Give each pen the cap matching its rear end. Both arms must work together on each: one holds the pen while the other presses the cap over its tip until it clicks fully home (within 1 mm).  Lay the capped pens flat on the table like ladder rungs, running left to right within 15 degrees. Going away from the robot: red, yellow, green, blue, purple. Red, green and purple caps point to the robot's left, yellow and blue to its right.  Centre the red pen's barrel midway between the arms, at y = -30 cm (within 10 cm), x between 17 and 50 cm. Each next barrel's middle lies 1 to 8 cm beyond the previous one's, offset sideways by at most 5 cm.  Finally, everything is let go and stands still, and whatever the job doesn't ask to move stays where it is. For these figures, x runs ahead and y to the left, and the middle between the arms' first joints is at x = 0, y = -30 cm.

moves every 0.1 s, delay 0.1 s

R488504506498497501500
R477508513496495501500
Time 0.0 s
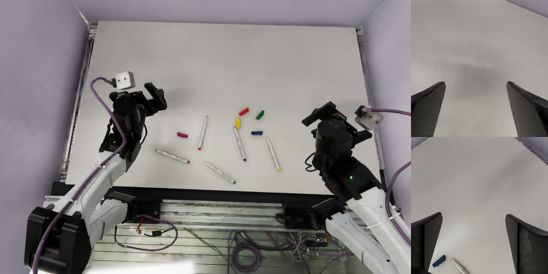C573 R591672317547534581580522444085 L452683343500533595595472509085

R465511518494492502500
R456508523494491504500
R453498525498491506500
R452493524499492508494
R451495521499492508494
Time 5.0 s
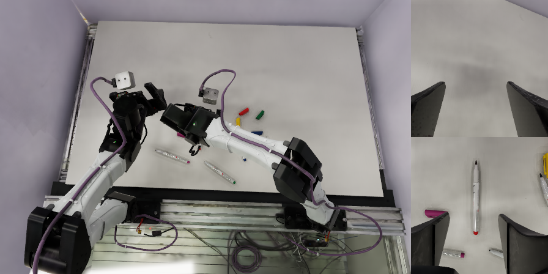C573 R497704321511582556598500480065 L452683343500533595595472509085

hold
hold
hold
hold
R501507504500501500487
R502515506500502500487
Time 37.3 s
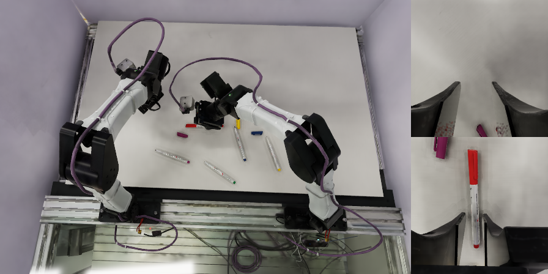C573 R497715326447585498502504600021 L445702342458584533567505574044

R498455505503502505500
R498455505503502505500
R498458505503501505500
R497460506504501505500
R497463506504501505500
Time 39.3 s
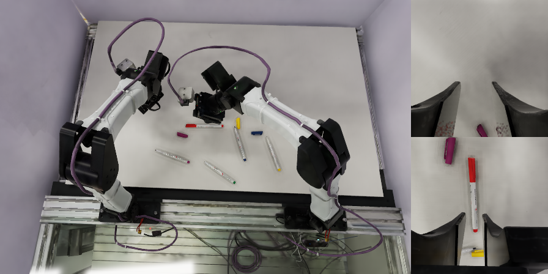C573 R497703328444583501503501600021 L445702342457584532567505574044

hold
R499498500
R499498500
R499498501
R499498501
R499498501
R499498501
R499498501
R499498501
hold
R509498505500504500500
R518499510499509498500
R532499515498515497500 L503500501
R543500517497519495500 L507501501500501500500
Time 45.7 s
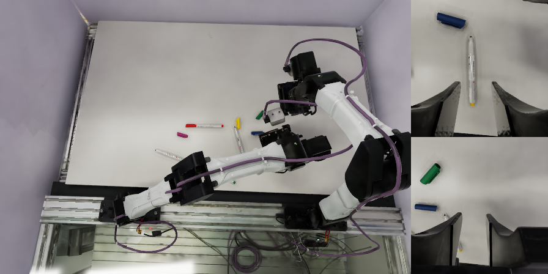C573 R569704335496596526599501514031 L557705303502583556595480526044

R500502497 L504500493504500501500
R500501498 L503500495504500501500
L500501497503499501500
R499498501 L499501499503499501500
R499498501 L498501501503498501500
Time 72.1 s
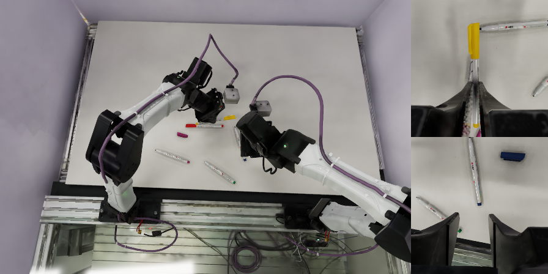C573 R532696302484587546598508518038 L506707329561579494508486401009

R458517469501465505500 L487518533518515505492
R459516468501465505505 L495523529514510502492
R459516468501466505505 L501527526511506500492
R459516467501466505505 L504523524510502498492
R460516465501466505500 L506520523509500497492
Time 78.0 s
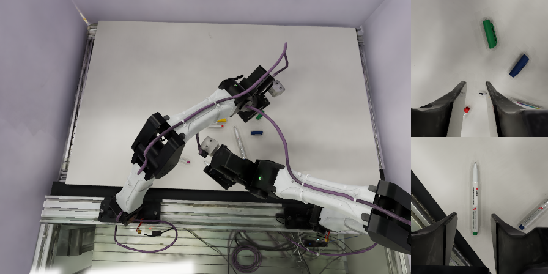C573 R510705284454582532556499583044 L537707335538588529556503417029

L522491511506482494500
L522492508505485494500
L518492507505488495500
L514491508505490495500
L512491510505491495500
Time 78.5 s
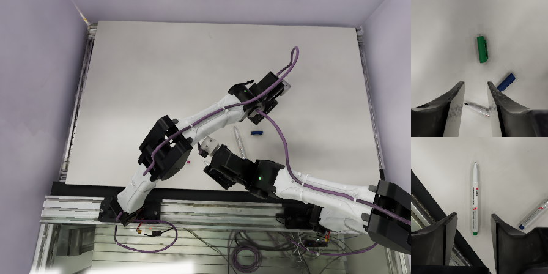C573 R510705284454582532556499583044 L543707335537586536567502426033

L513491510505491495500
L515491509505492495500
L516491507505492495500
L513491507504493495500
L510491507504495496500
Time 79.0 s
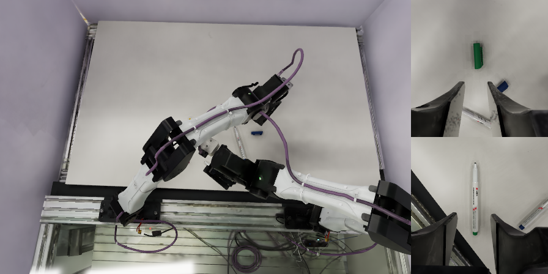C573 R510705284454582533556499583044 L546708334536585539572501431033

L506490509504496497500
L505490510504496497500
L505490510504497497500
L505491509504497497500
L504493508504498498500
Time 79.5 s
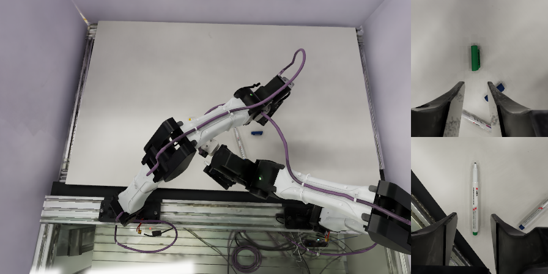C573 R510705284454582533556499583044 L547707335536584541574501432033

L502495506503499499500
L501497503
L501498501
hold
hold
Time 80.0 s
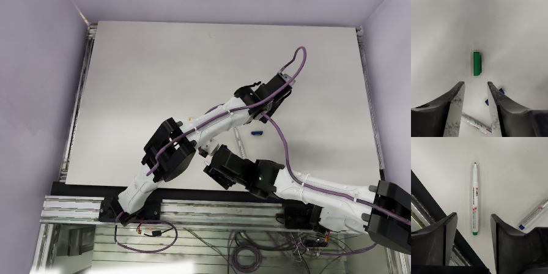C573 R510705284454582533556499583044 L548705337537582544575502434033

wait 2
R499507501499501501496 L499503501
R498514503499502501500 L499505503499499500500
R496525504499502501489 L500510505
R493533505499502501492 L501514507
R492535505499502500492 L502522510
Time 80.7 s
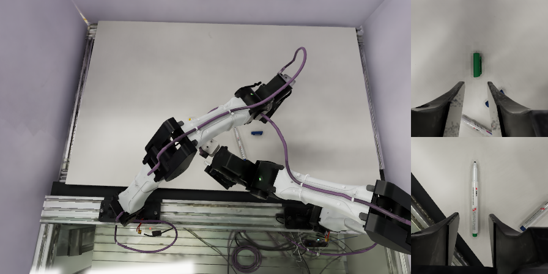C573 R510708284453582533556499583036 L549707337537582544575502434033

R493532505 L504527513
R492522504500502502500 L504527512
R493516504501502503500 L504524511
R495512503501502503500 L501516508
R497511503 L500510507
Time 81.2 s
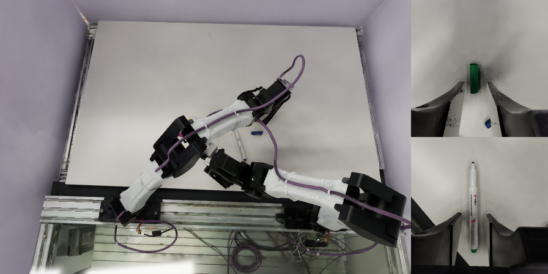C573 R509717285454583533557499582031 L551718339536583543575502434033

R499511502 L498507506
R501511501 L495508504
R502511501 L492511501
R503511501 L490514499
R502509501 L488516498
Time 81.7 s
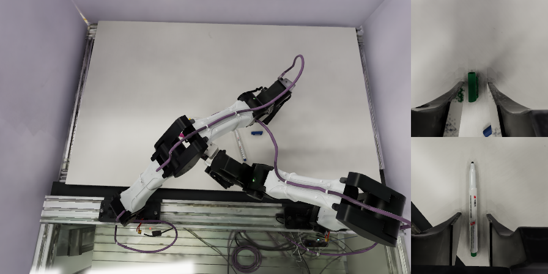C573 R509719285453582533557500582031 L553717340538580545575501434033

R502509501 L488516497498499502500
R503509501499502498468 L489512498
R503510500499502498468 L490509499
R503510500498501498480 L490508499
R503509500499501498491 L489508498497500502500
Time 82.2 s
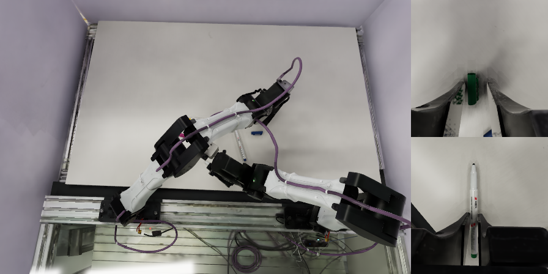C573 R509718285452581534558500582009 L553719340539580546575501434033

R504509499499501498491 L489508498497500502500
R505509498498500497491 L489508497497500502500
R506509498498500497491 L489508497497500503467
R507509497498500496491 L489508497497500503467
R507509496498500496491 L490508496496500503479
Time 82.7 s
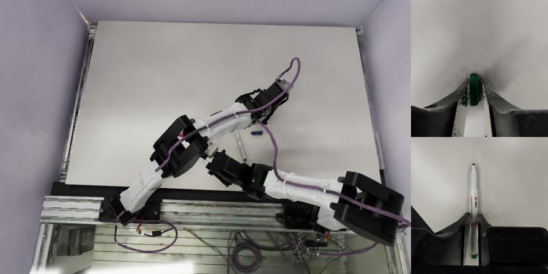C573 R508718286451580535558500581009 L552719341539579546575501434018

R507509496498500496491 L492508494497500504487
R508509496498500496491 L492508495497500504487
R508509497498500496491 L492508495497500504487
R508497497498500496491 L493507495497500504490
R508485496498500496491 L494507496498500503490
R509466496498499495491 L494493495498500503490
R510447497498499495491 L493480495498500503490
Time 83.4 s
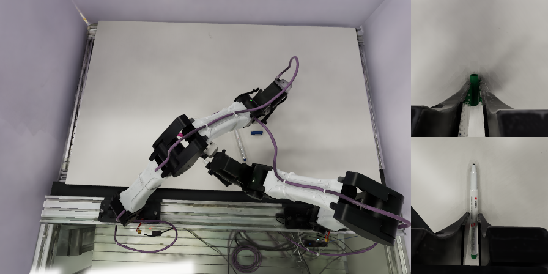C573 R509718286452581535559500581009 L552719341540579546575500434014

R509437504500495497491 L492460495497500503490
R506433511503491500491 L493439497
R513449515505485499491 L487433498499502498490
R520466516505480497491 L487427502502504493490
R517477511505479497491 L491430505504505489490
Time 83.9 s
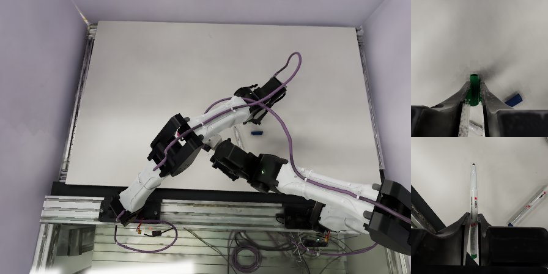C573 R515704289457584532555496584009 L540715336527589536576503435014

R512478511506478499491 L488438504505506487490
R508477509506478501491 L486450501504507486490
R508477510507477502491 L481461496502509487490
R505478508506481503491 L496462503505508486490
R506478508507481503491 L498460505506508484490
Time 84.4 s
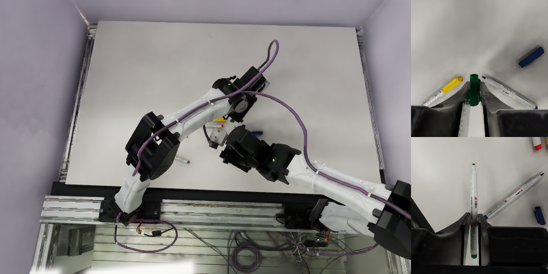C573 R522703295456585528539490592009 L523708332528593526574496433014

R507480507507480503491 L498459503507509483490
R509480508508478503491 L490460497506510483490
R507482506506482503491 L499459505508508483490
R507483504507481503491 L501458506509508482490
R507484503507480503491 L501460503509509481490
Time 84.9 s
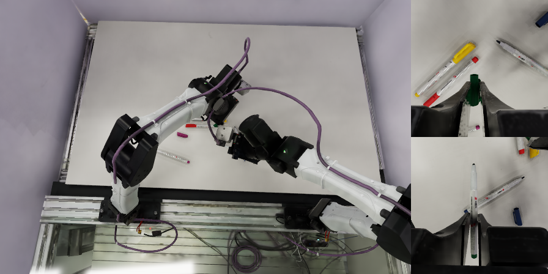C573 R526701299453584525524485596009 L511705327533593517571488431013

R510484505508479504491 L492465494507510482490
R507484504507482504491 L498465501508508483490
R507483503508481505491 L501463501509508481490
R506484503509479505491 L502465496509510481490
R507484503509479505491 L497468489507510481490
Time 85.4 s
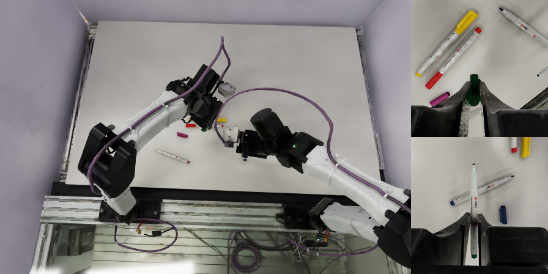C573 R531700302449583523511479597009 L501703320540591510567478429013

R511482507512477506491 L508467485506514479490
R511481507514474506491 L522467482505517477490
R511481506516472507491 L540471478503521476490
R508481504516473507491 L548474479502522477490
R503482501515475507491 L551475483502520479490
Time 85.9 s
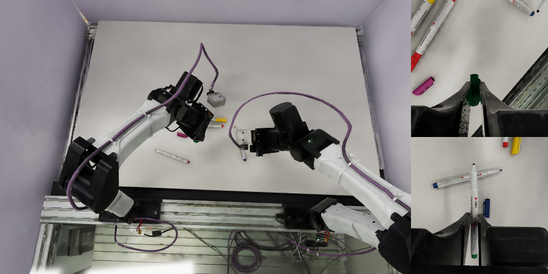C573 R539698308443579522490467594009 L498701308553585496554463424013

R497483498513479507491 L551476487503518480490
R494484496511482506491 L546479492503515482490
R492484495509485506491 L543481497504513484490
R492483497508487507491 L540480501505511485490
R492483497507489507491 L539479504506510485490
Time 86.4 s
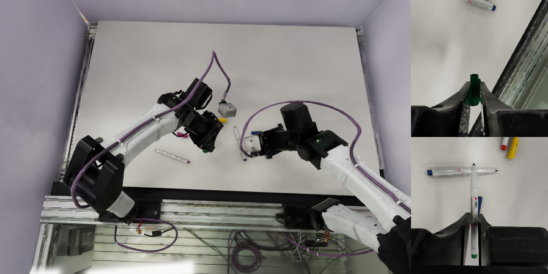C573 R541698308439577520477458588009 L506700299558579482540453422013

R492483497506491507491 L536477508507509485490
R489483496506492506491 L536476512508508485490
R487482495506492506491 L537476513509507486490
R486483495506493506491 L538476513509507486490
R485483494505493506491 L538476513509507486490
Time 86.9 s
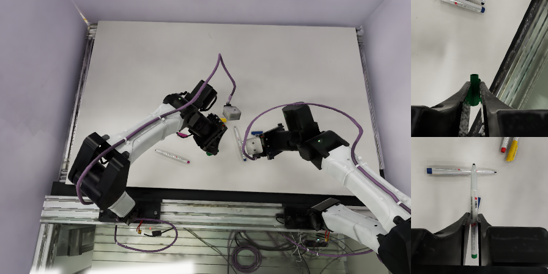C573 R541698308438576520474456586009 L509700298559577478536450421013

R485483494505493506491 L536477513509506487490
R487483496505494506491 L533477514509505487490
R489483497505495506491 L531477514509504487490
R490484498504495506491 L530477514509504487490
R491484497504495506491 L530477514509504487490
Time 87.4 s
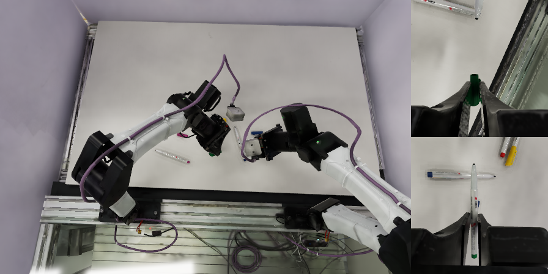C573 R540698307437575519473455585009 L510700298559577477535449421013

R491484497504495506491 L530477514509504487490
R491485497504495505491 L527478514509504488490
R492489498503496504491 L520484512507502491490
R495495498501497502491 L511492509505501494490
R498498500 L505498506502500497490
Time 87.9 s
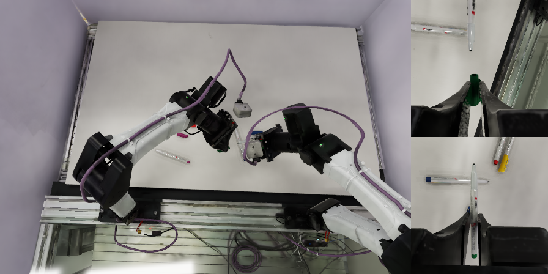C573 R538694306433571519472451582009 L517695300567572479526451417013

L502500503
hold
R501499502
R501499502
hold
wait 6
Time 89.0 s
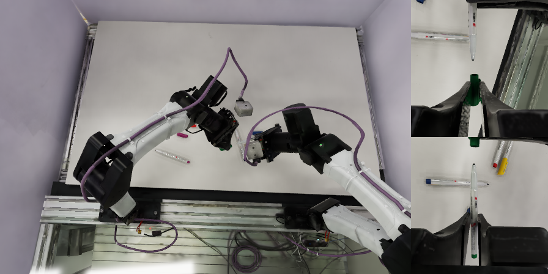C573 R537694306432571519471450582009 L518694301568571479525451416013

hold
hold
hold
hold
hold
